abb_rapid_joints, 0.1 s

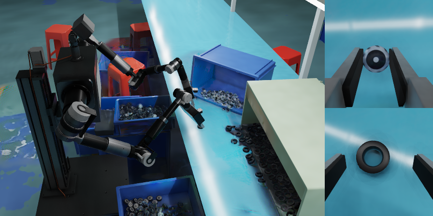R joints 145 -99 -116 -72 13 93 10, 627 -32 40, 49 19 -85, 36 -93 0, 57. L joints -135 -98 139 -87 -15 108 -51, 620 131 76, 33 0 -94, -3 -100 -1, 21. Camera 212 -1491 1172, 11 82 -56, 99 -14 0
T_ROB_R: MoveAbsJ [144.9,-99.2,-115.6,-71.8,13.0,93.0,10.2], vmax, fine, tool0;
T_ROB_R: g_MoveTo 56.6;
T_ROB_L: MoveAbsJ [-134.8,-97.5,139.0,-86.8,-15.1,108.5,-50.7], vmax, fine, tool0;
T_ROB_L: g_MoveTo 20.9;

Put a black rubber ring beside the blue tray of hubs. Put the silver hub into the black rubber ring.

T_ROB_R: MoveAbsJ [144.5,-94.6,-113.9,-79.5,16.4,98.3,9.1], vmax, fine, tool0;
T_ROB_R: g_MoveTo 55.3;
T_ROB_L: MoveAbsJ [-137.7,-101.2,142.1,-81.2,-17.6,105.1,-49.3], vmax, fine, tool0;
T_ROB_L: g_MoveTo 8.9;
